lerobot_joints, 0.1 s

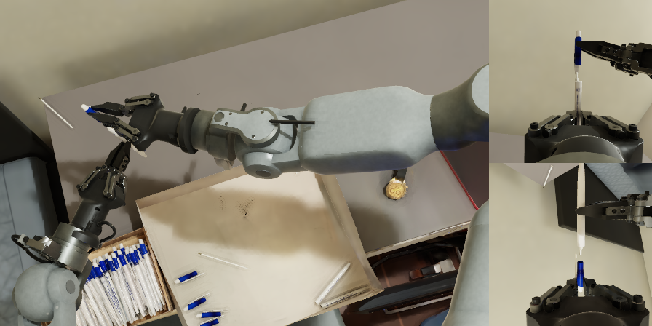R joints 25 51 -91 101 -92 -16 -11, 557 102 310, 56 79 -27, -80 59 8, 11. L joints 67 -70 -22 -95 -40 12 28, 520 73 222, 76 -65 -5, -54 -67 50, 9. Camera 152 -24 1248, 25 -8 -96, -32 -95 0
{"right_j1.pos": 25.1, "right_j2.pos": 50.8, "right_j3.pos": -91.3, "right_j4.pos": 101.1, "right_j5.pos": -91.6, "right_j6.pos": -16.4, "right_j7.pos": -10.9, "right_grip.pos": 13, "left_j1.pos": 67.4, "left_j2.pos": -69.8, "left_j3.pos": -21.6, "left_j4.pos": -95.2, "left_j5.pos": -39.9, "left_j6.pos": 12.4, "left_j7.pos": 28.3, "left_grip.pos": 10}

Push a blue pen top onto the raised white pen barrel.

{"right_j1.pos": 24.6, "right_j2.pos": 50.8, "right_j3.pos": -91.6, "right_j4.pos": 101.0, "right_j5.pos": -92.0, "right_j6.pos": -16.8, "right_j7.pos": -11.0, "right_grip.pos": 0, "left_j1.pos": 67.4, "left_j2.pos": -69.8, "left_j3.pos": -21.6, "left_j4.pos": -95.2, "left_j5.pos": -39.9, "left_j6.pos": 12.4, "left_j7.pos": 28.3, "left_grip.pos": 0}
